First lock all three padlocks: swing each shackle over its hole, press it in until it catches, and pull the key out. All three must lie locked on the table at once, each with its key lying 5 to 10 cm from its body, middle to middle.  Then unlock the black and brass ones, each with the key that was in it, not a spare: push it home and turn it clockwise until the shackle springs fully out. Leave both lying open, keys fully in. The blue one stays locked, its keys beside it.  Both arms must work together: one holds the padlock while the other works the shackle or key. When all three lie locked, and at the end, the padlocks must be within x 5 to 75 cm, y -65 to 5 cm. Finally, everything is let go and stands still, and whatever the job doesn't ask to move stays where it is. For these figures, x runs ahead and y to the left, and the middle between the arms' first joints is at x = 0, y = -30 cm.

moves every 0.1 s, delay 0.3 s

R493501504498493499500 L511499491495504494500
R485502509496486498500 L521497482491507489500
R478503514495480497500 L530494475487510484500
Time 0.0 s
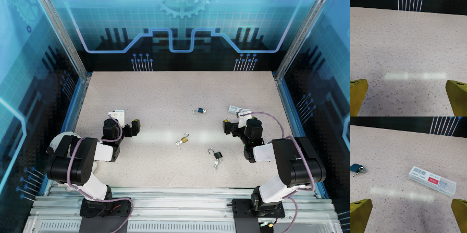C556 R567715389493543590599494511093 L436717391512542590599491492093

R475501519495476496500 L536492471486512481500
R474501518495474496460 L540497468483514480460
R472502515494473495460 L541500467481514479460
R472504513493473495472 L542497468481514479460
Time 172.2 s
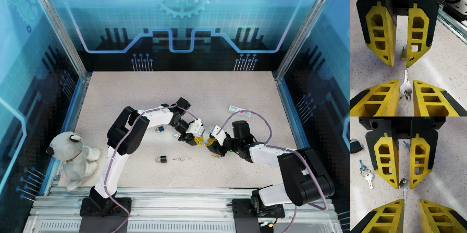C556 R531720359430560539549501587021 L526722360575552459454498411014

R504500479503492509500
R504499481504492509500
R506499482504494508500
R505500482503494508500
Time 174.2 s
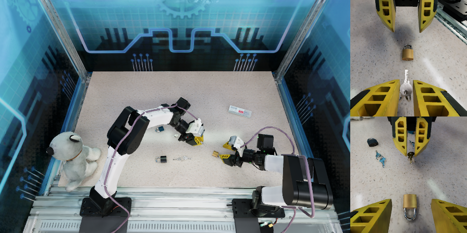C556 R544721349419544538543502590044 L526722360575552459454498411014

R496508502
R492515504
R492515506
R493511512503501499500
R496506518506503498500
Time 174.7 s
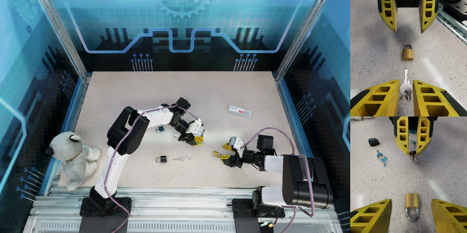C556 R543722348418544537543504590044 L526722360575552459454498411014

R496508518506503498500
R497507516506503497500
R499505515506504497500
R500503515506504497500
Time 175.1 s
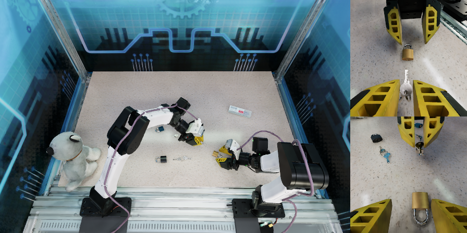C556 R540727347417543534541508591044 L526722360575552459454498411014

R501505513505503497500
R501507512505503498500
R502507511505503498500
R502504511505503498500
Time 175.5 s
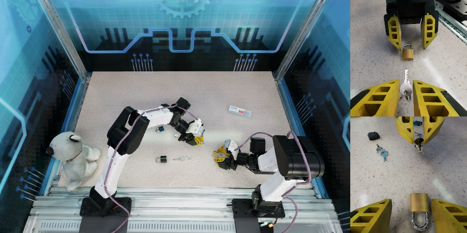C556 R539729348417543535541507591044 L526722360575552459454498411014

R502500511505503497500
R502500509504503497500
R502501509503503497500
R502500508503503497500
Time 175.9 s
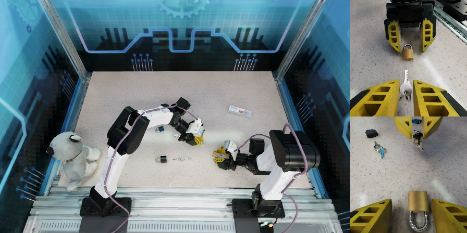C556 R539732349417543535541506591044 L526722360575552459454498411014

R502500509503503497500
R501500507503502498500
R501500505
R500500503
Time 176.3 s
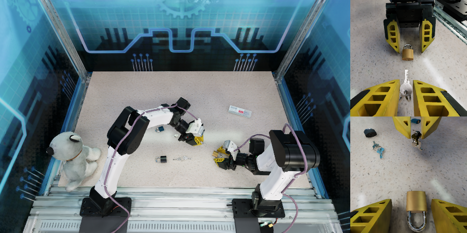C556 R539732350417543536542505590044 L526722360575552459454498411014

hold
hold
hold
hold
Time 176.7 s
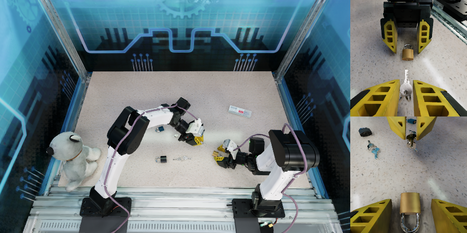C556 R540732351419543539544501590044 L526722360575552459454498411014

R500501499
R500502499
R500502500499500500495
R500501500500500500495
R500501499499500500490
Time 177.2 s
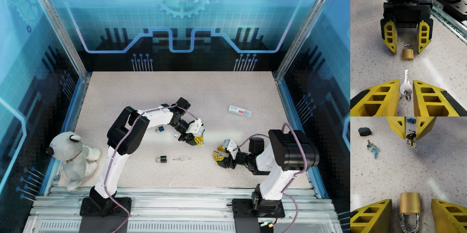C556 R540732351419544539544502590044 L526722360575552459454498411014

R500501499499500500490
R500501499499500500490
R500501499499500500490
R500501499499500500490
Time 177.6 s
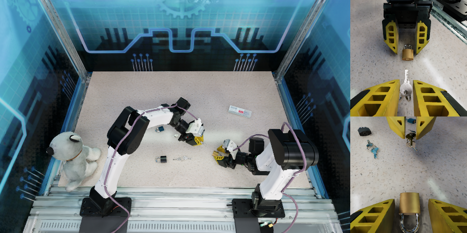C556 R540732351419543539544501590037 L526722360575551459454498411014

R500501499499500500490
R500501499499500500490
R500501499499500500495
R500501499499500500495
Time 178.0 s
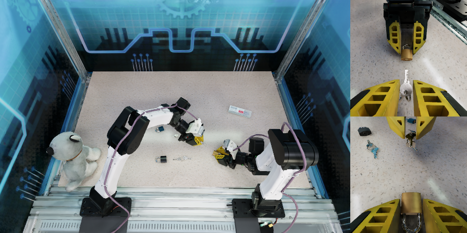C556 R540732351419543539544501590024 L526722360575551459454498411014

R495487503499500500495 L490498508
R490474507498500501505 L481495516501500498500
R487466510 L477493519
R481467520495503503500 L472493522503501496500
